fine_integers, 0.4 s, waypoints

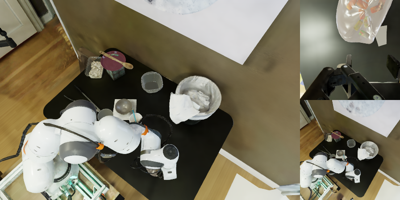R 369 -435 93, -5 -7 -100, 100 0 -5, 61. Camera 164 -451 1291, 38 28 -88, 63 -78 2
36871,-43532,9325,22066,22147,-1259,6128

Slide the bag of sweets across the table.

36291,-44192,6100,22185,22239,-189,6135
